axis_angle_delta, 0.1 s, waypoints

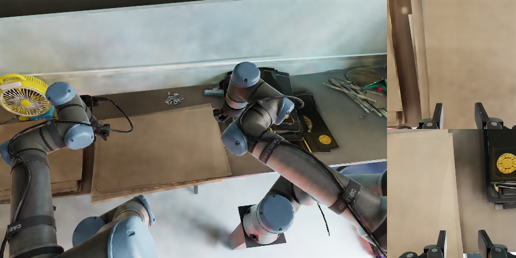R 355 -214 268, 18 1 -98, -2 -100 -1, 40. L 363 312 233, 11 0 -99, -3 -100 -1, 40. Camera -136 -37 1024, 53 -4 -85, -11 -99 -2

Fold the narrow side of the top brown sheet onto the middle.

right position: -0.8 6.8 -7.6; rotation: -0.01 1.00 -0.05 8.0; gripper: 4.0
left position: -0.4 -1.5 -8.1; rotation: -0.06 1.00 -0.07 4.1; gripper: 4.0
